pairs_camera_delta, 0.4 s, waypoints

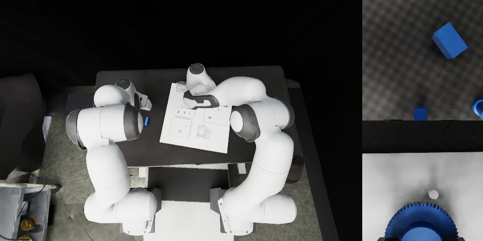R 71 -152 1250, -1 32 95, 98 18 -5, 32. L -267 -78 1243, 1 33 95, 98 20 -8, 28. Camera 1173, 0 -32 -95

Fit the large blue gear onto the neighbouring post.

R: position x=-1 y=+1 z=+10 rotation rx=+0.2 ry=+0.6 rz=-0.7 grip=-32 | L: position x=+0 y=+0 z=+0 grip=+1
